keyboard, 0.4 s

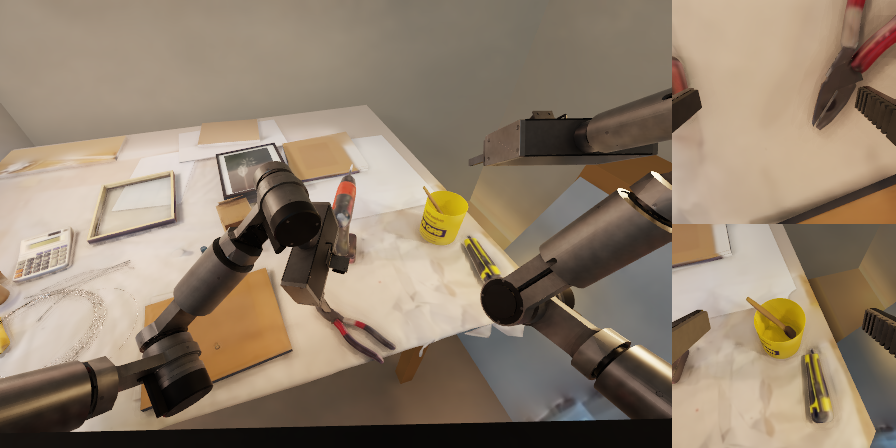R 287 273 441, -1 65 76, 100 0 2, 92. L -13 508 349, 21 96 16, -21 21 -96, 92. Base. Head 0 45. Camera 573, -1 69 72, 100 1 0

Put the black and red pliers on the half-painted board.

L> d20 f20 s41 k11 e19 l2
